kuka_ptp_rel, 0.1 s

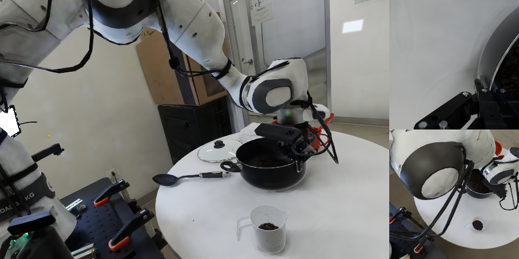R joints -16 60 -4 -83 6 144 -13, 663 -230 81, 0 0 -100, 16 99 0, 4. Camera 133 -522 474, 51 80 -32, 77 -59 -24

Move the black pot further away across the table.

PTP_REL {A1 -0.07, A2 0.00, A3 0.05, A4 -0.02, A5 -0.05, A6 0.02, A7 0.03}
GRIP(0.1)
